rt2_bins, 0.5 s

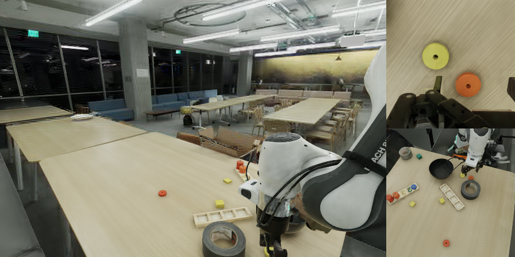R 329 143 37, -1 -1 -100, -64 76 0, 79. Camera 189 554 508, 69 -68 -26, -71 -71 -1

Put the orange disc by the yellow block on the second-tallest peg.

0 128 128 117 128 128 127 15
